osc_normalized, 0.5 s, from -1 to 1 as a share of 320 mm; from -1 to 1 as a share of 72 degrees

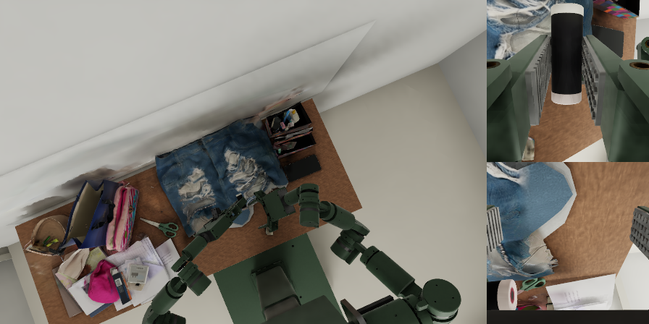R 396 -49 124, -8 50 -86, -99 2 10, 84. L 465 -14 164, 26 -68 -69, 0 -71 70, 20. Camera 484 -30 1458, 9 -4 -100, -40 -92 0

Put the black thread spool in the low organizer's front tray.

[0.190, -0.003, 0.204, 0.189, -0.077, 0.008, -0.99, 0.000, 0.000, 0.000, 0.000, 0.000, 0.000, 0.65]
